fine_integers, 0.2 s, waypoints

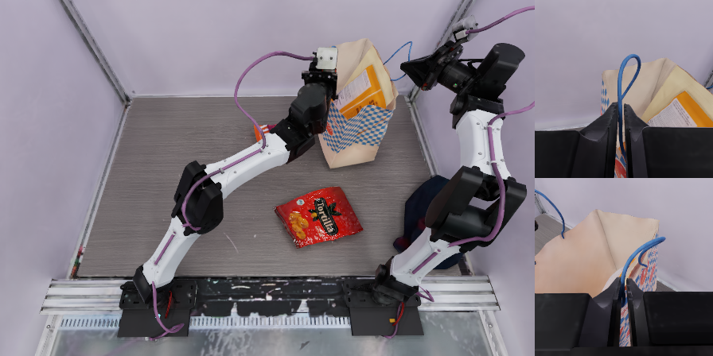R 496 -359 359, 77 64 -1, 64 -77 -2, 6. L 496 -153 351, 95 -22 20, -25 -96 11, 6. Camera -115 -6 855, 50 1 -87, -1 -100 -1
49564,-35886,35899,-18302,-6433,-18031,614,49568,-15279,35091,18280,-1010,22193,575

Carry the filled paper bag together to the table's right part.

49880,-36271,33007,-18473,-5937,-17351,1998,49561,-15586,32357,19153,-1088,21989,1956
